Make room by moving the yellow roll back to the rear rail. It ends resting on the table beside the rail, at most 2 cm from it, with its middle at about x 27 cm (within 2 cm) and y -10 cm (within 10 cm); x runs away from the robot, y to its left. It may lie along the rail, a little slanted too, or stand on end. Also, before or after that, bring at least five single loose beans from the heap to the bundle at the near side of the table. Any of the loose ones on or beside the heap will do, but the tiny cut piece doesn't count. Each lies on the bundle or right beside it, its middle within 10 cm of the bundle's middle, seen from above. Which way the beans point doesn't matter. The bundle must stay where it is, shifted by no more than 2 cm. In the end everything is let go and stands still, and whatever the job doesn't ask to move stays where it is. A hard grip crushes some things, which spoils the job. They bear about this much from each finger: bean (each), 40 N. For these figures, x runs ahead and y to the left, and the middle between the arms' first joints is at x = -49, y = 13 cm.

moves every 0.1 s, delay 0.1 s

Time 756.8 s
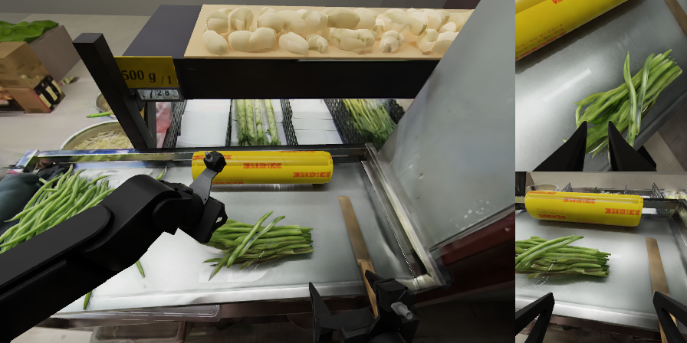C552 R537601271483548586598500520099e550618161 L482604300539587531582483445021e400563241

L461501505501497501500
L466501504
L462503506500497502500
L461503504500497502500
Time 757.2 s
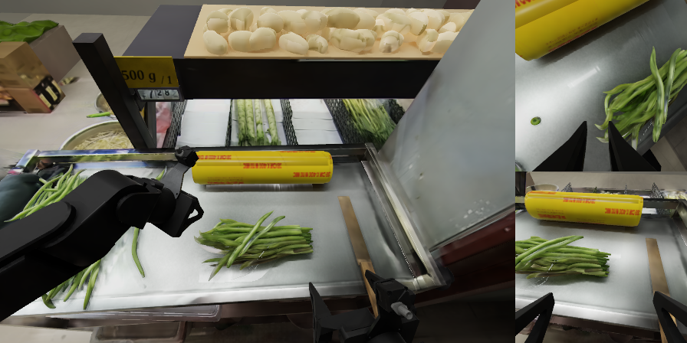C552 R537601271483548586598500520099e550618161 L470604303536587533584485448021e390563240

L466502503500497502500e476508492
L462503504500497502500e474508491
L463506502500497500500
L464507501500497501500
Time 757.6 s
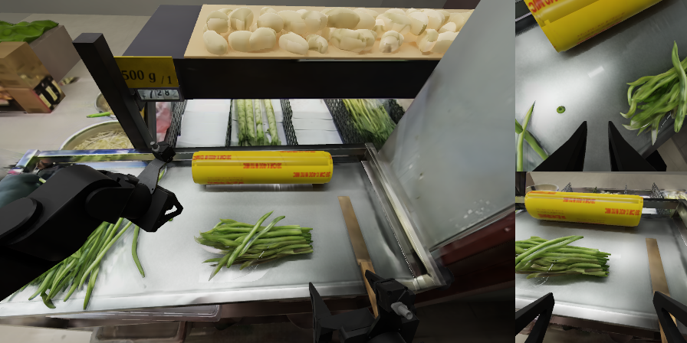C552 R537601271483548586598500520099e550618161 L460603304533588535586488450021e384563238

L460507502499496502500
L460505502499497502500
L466504501500497501500
L461505503500496502500
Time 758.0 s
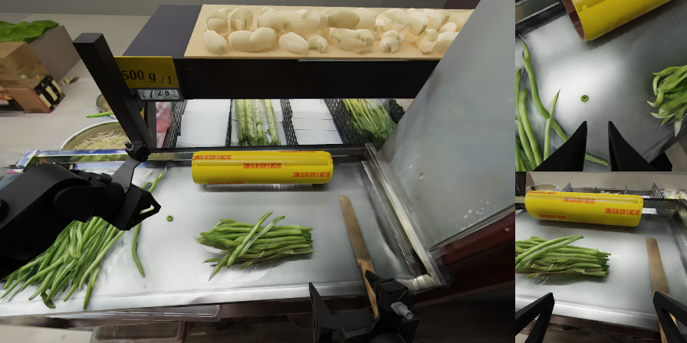C552 R537601271483548586598500520099e550618161 L446604306529588537588491453021e375562235

L460506501500497502500
L465506501500497502500
L461506501499496502500
L461505501499497502500
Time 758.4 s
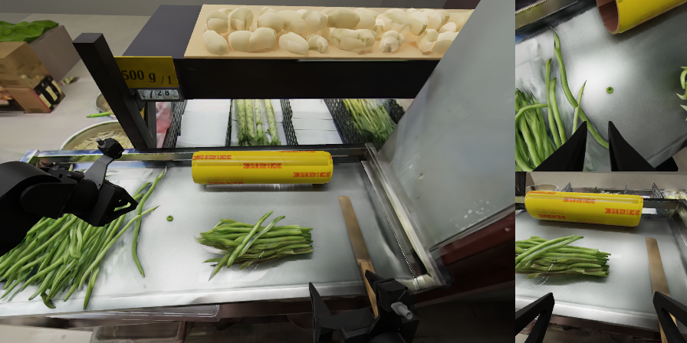C552 R537601271483548586598500520099e550618161 L435604307526589538589493455021e369561232

L464505501500497501500
L460505502500495501500
L458506502499496502500
L464507500499497502500
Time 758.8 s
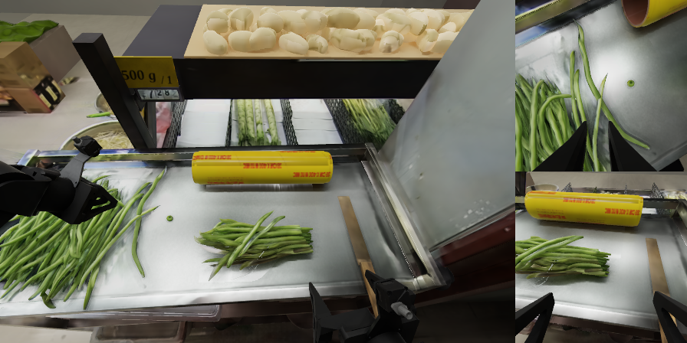C552 R537601271483548586598500520099e550618161 L424604308523589539590496457021e363560229

L460506502499495502500
L456506503499495502500
L459506503499495501500
L455506504499494501500
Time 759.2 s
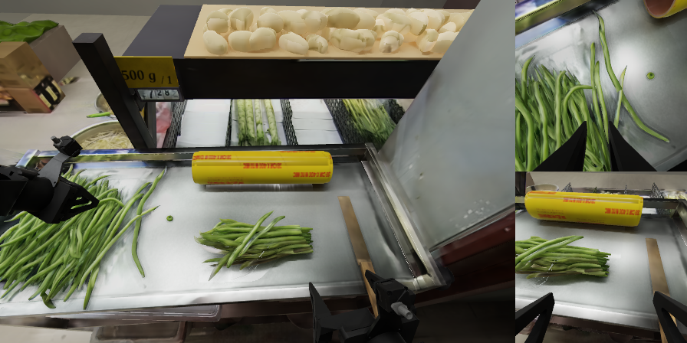C552 R537601271483548586598500520099e550618161 L413605309520590539591498460021e358559227

L456506503499495502500
L460505503500495502500
L462508503500495502500
L467511501500496502500
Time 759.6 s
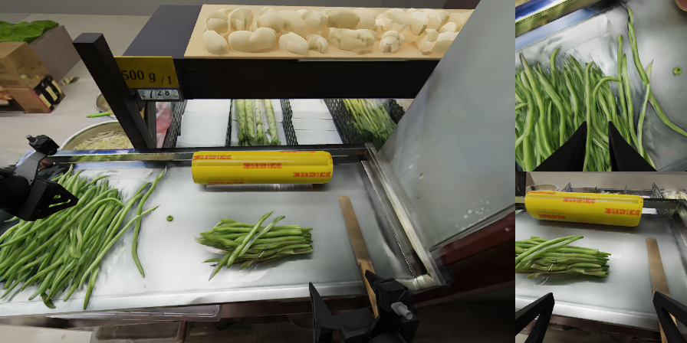C552 R537601271483548586598500520099e550618161 L402606310517590540593499462021e354558224

L470512501499496501500
L476516498498497501500
L481519497499497501500
L486519495499497501500e497513493
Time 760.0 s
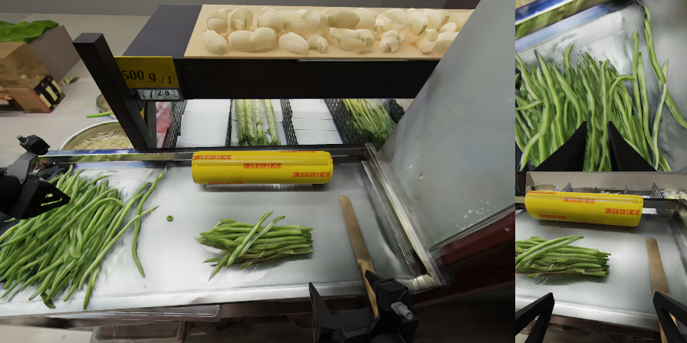C552 R537601271483548586598500520099e550618161 L398608312516590541593500464021e353558223

L488517494498498501500
L491513496
L492512498
L492513497
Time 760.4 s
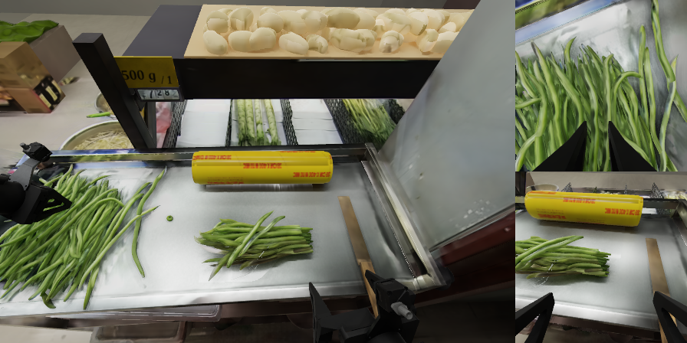C552 R537601271483548586598500520099e550618161 L397611311516590541593500464021e353561222

L492516496
L494513496
L495510496
L495507497
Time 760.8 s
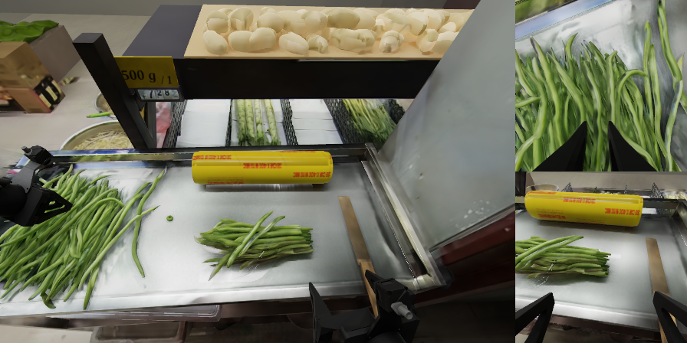C552 R537601271483548586598500520099e550618161 L396614311516590541594499465021e353561222

L496507497
L496507497
L496507497
L497506497
L497503499
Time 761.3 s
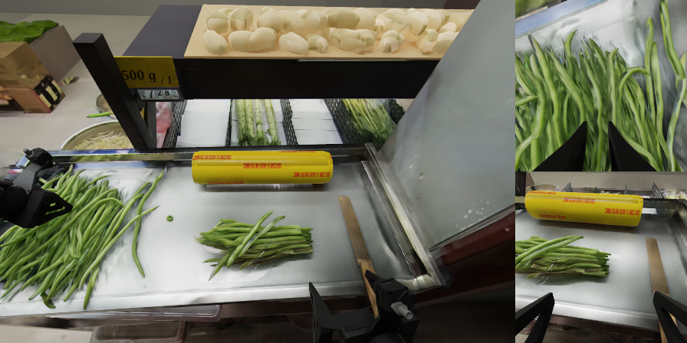C552 R537601271483548586598500520099e550618161 L395615310515590540594500465021e353562222

L497500500
L497500500
L498500499
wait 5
L499503499
L499507499
L499509499500499500500
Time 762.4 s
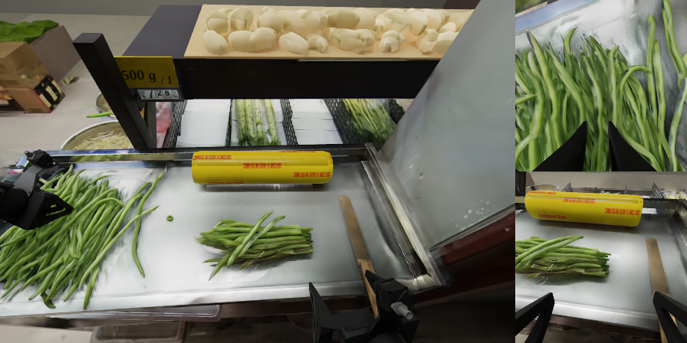C552 R537601271483548586598500520099e550618161 L395616310515590540594500465021e353563221

L499509499
L500508500
L499508500
L499508500
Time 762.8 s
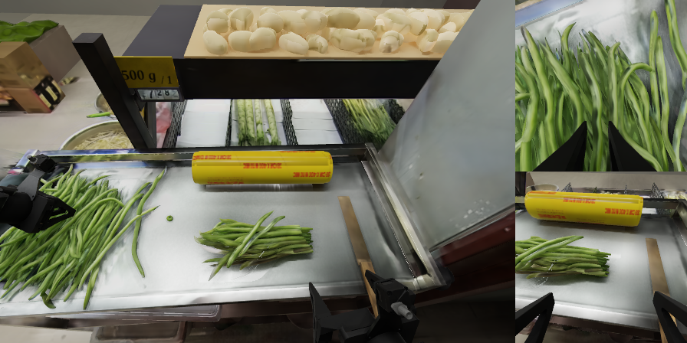C552 R537601271483548586598500520099e550618161 L395618310515590541594500466021e353564221

L498509500
L498507500499499501486
L498507499498499501486
L501506499498500500495
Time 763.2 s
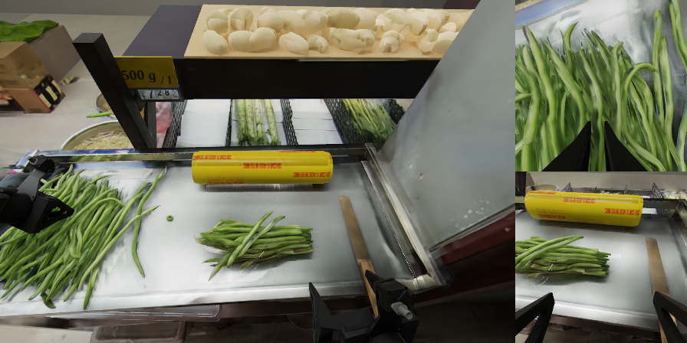C552 R537601271483548586598500520099e550618161 L394619310515590541594500466009e353564221

L501505500
L501505500
L501503500
L501499500
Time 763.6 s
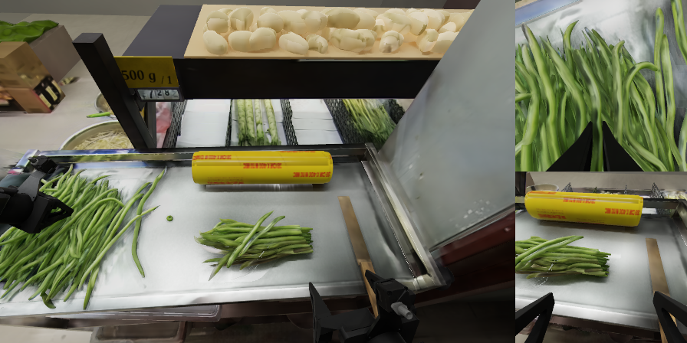C552 R537601271483548586598500520099e550618161 L394620310515590541594500466009e353564221

L501495500
L502488500
L502482501
L503477501
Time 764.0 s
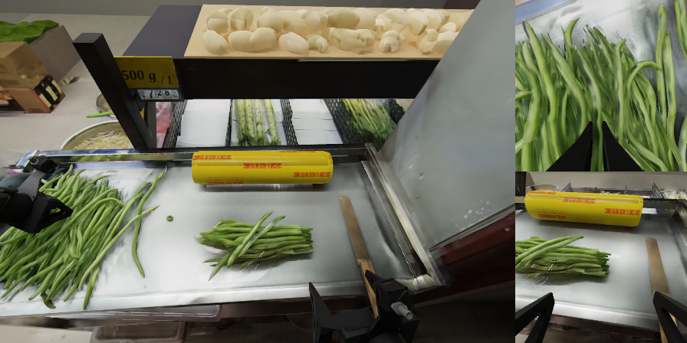C552 R537601271483548586598500520099e550618161 L394619310514591539594500467009e353564221

L503475500
L503477502
L500480504504501499500
L497484504503500499500
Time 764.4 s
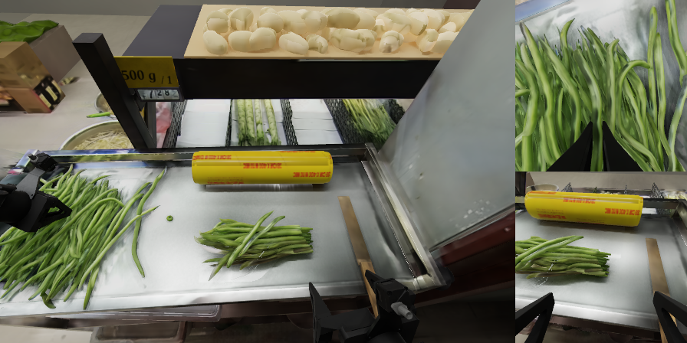C552 R537601271483548586598500520099e550618161 L395617309514592538594500466009e353563222

L497486503
L497486503
L497486503
L498488503
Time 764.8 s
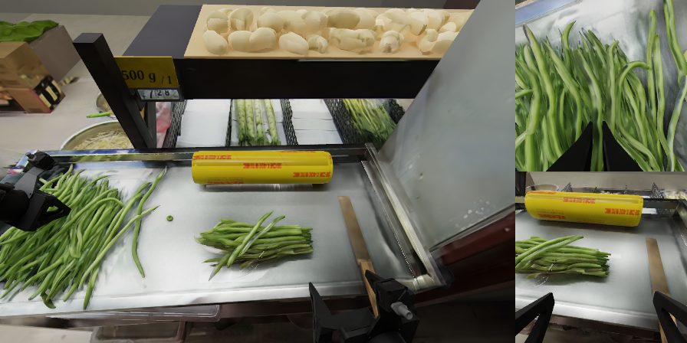C552 R537601271483548586598500520099e550618161 L395616309514591538594500466009e353563221

L499493502
L501498500
hold
hold
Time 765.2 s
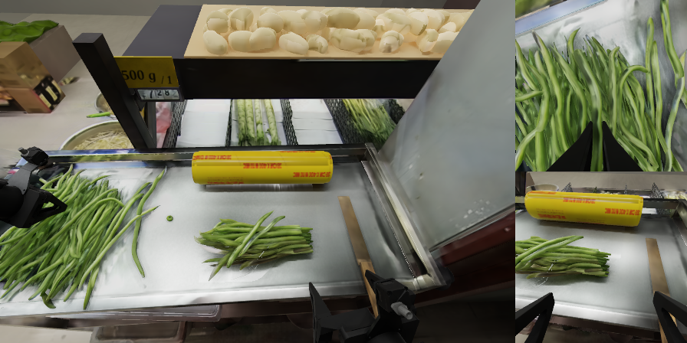C552 R537601271483548586598500520099e550618161 L395613310515591540594500466009e352562221

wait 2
L508494499
L516489498500502499500
L532489497500505498500
L541493497500506497500
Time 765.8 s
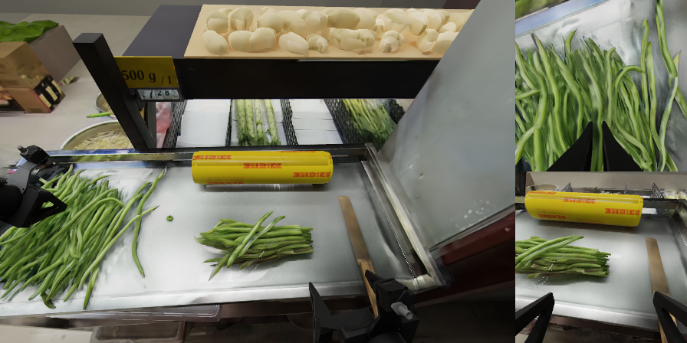C552 R537601271483548586598500520099e550618161 L396611309515591539594499466009e353561222

L541497497500506497500
L547499496500506497500
L547499495499506497500
L542501495499506498500
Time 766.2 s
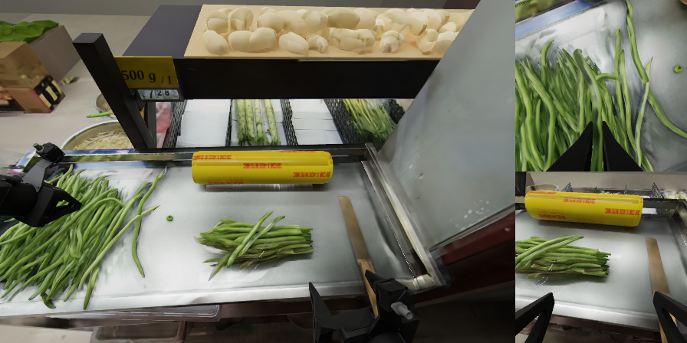C552 R537601271483548586598500520099e550618161 L409609308520590538592496462009e356562224

L545501495499507498500
L546501494499507498500
L541501495500506498500
L544501494499506498500
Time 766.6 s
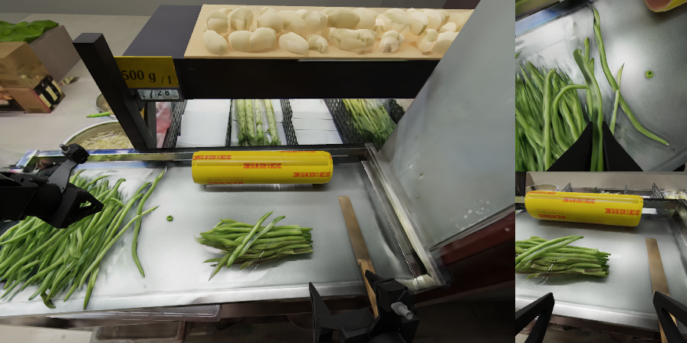C552 R537601271483548586598500520099e550618161 L422608307525590537590493456009e362564228

L545502493499506498500
L542502494499506498500
L543502493499506498500
L543502494499506498500
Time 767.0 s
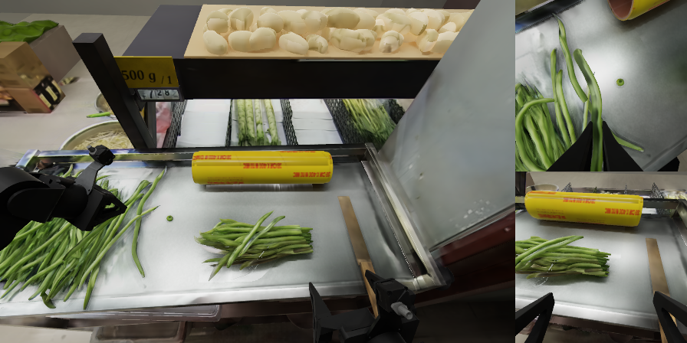C552 R537601271483548586598500520099e550618161 L433608306529589535587490452009e368565231

L540503494499506499500
L542503494499505499500
L541504495499505499500
L536504495498504499500
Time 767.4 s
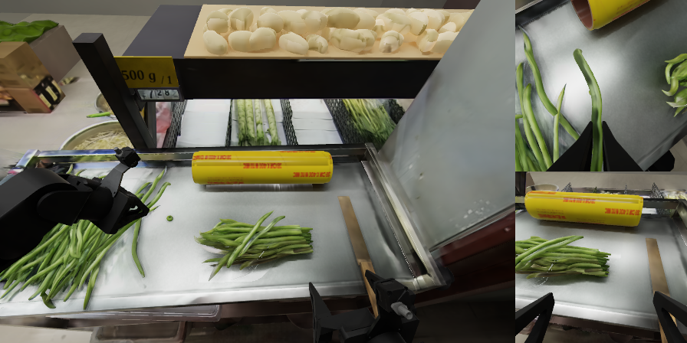C552 R537601271483548586598500520099e550618161 L447608305534588533584487447009e375566234

L539503495498505499500
L541503495499505498500
L536504495499504499500e526506506
L539504493499505499500
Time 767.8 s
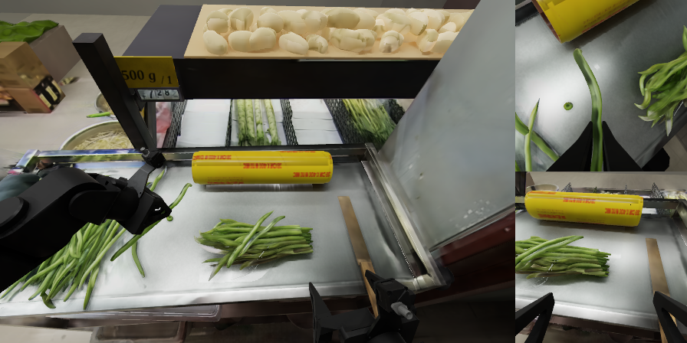C552 R537601271483548586598500520099e550618161 L459607304538587530580485442009e383566236

L541505494499505498500
L535505495498504498500
L537504494498504498500
L539503495499503498500
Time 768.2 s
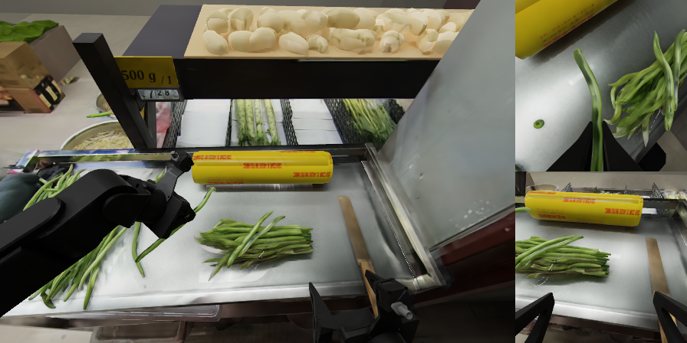C552 R537601271483548586598500520099e550618161 L471608302542587527577482438009e391567238

L536502495499503499500
L540500493499505499500
L540500495499505498500
L535502495499504499500
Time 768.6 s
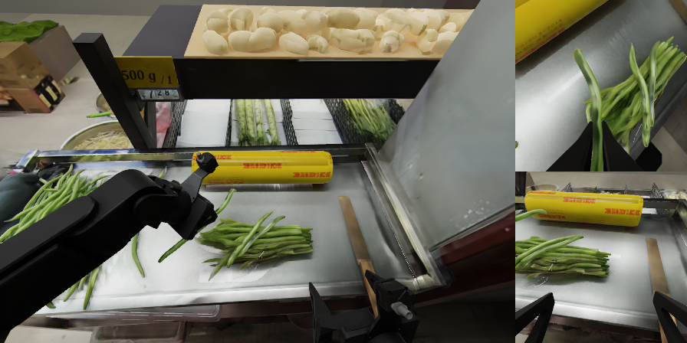C552 R537601271483548586598500520099e550618161 L483607301546585524573479435009e400567240

L536504493499504499500
L535504495499504499500
L534505494498503500500
L525504494
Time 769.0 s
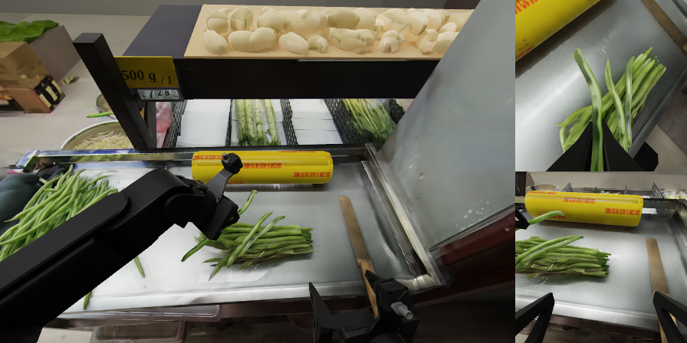C552 R537601271483548586598500520099e550618161 L494607301549584521570477432009e408566241

L520506494500503500500
L518508496
L518509495
L521507493499503501500
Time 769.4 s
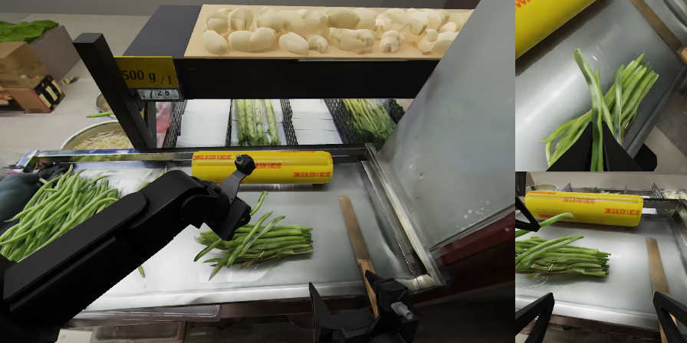C552 R537601271483548586598500520099e550618161 L498608301550584521569476431009e413565241

L519506493499503500500
L512505496
L508507496
L508509496
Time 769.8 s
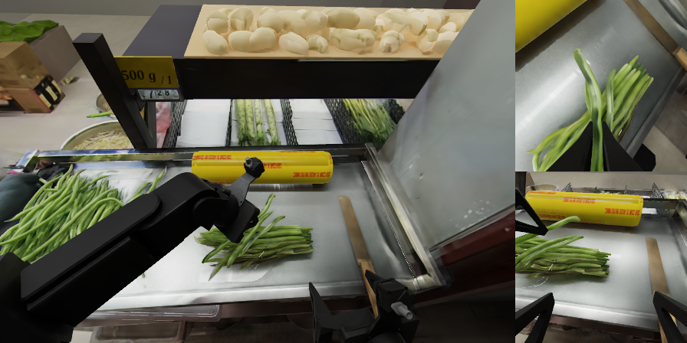C552 R537601271483548586598500520099e550618161 L501609300551583520567475430009e416565241

L508512495
L509512493
L510510492499502502513
L510508492500502501513e508497500
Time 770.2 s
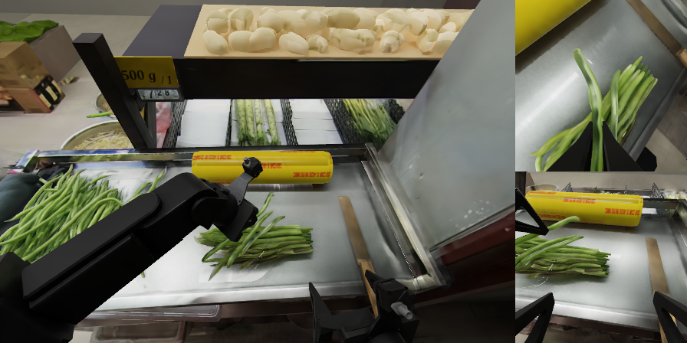C552 R537601271483548586598500520099e550618161 L501610301551583520567476430013e416565241

L510508493500501501509
L506506495500502503500
L506501497
L506502497
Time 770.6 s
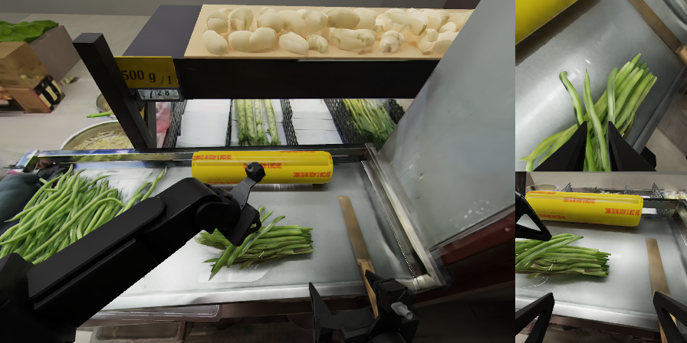C552 R537601271483548586598500520099e550618161 L502612300552583520567475430021e417564241

L506502496
L505502496
L502502498
hold
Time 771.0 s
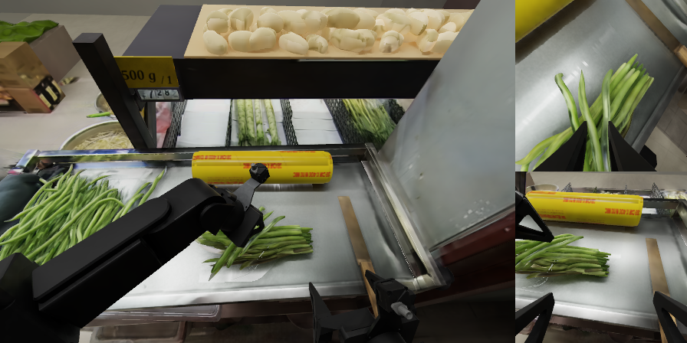C552 R537601271483548586598500520099e550618161 L504612299551584519566476429021e418564241

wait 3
L498488499
L496476498
L483474502502499499500
L468480507503497500500
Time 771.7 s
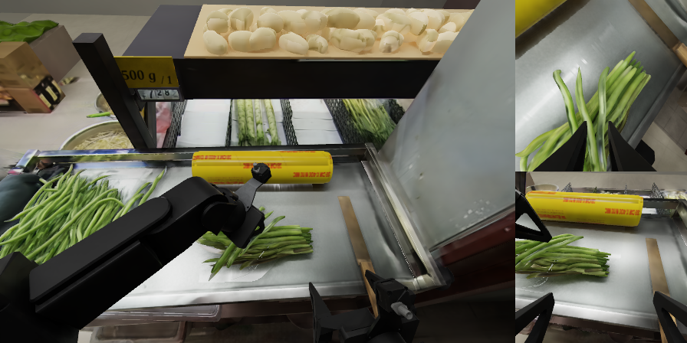C552 R537601271483548586598500520099e550618161 L504609297549585518567476429021e417563241

L462492511501495501500
L461497510501495501500
L464496505501496500500
L469496503
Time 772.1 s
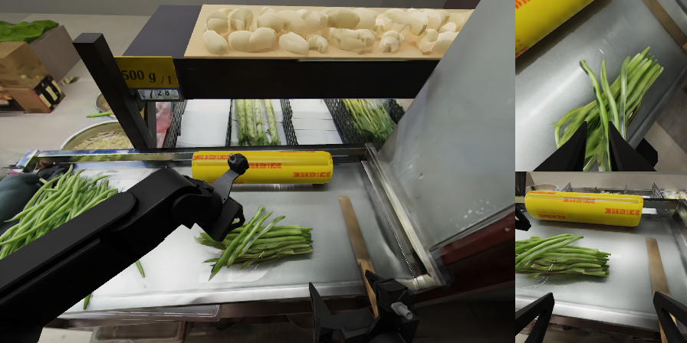C552 R537601271483548586598500520099e550618161 L491605300546586522571479433021e406563242

L463498507501496501500
L460501506501495502500
L466501504501497501500
L464503504500496501500
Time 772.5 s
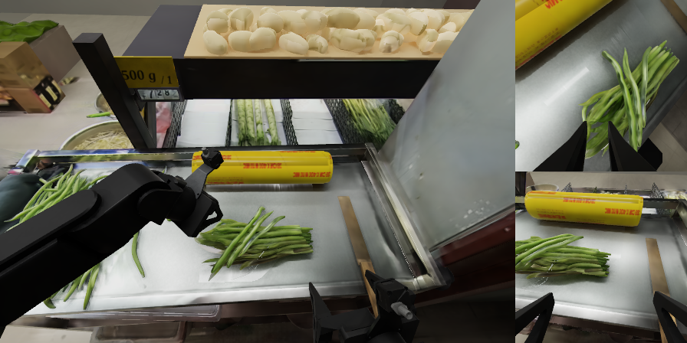C552 R537601271483548586598500520099e550618161 L479604302543587526574482436021e397563241

L461503504500495501500
L465502503501496501500
L461503505501495501500
L460503503501496501500
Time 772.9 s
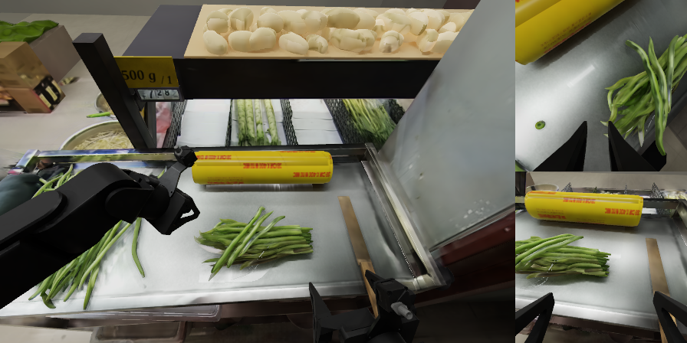C552 R537601271483548586598500520099e550618161 L469604303540587528578484439021e389563239

L465503503500496501500
L462503504500495502500
L461502504501495502500
L465501503501496501500e476507490
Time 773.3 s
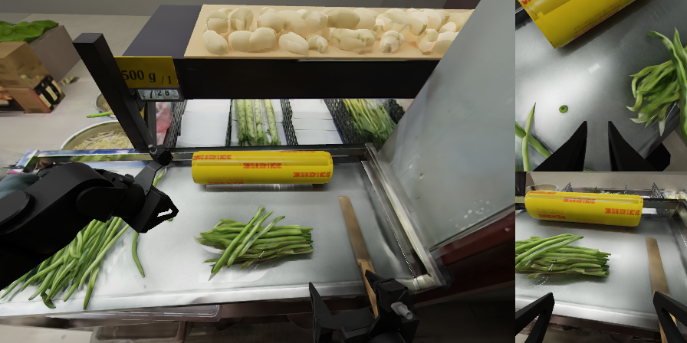C552 R537601271483548586598500520099e550618161 L456605304536588531581487443021e381563237

L460503504500495501500e475507489
L460504502500495501500
L464502502501496502500
L461502503501496502500
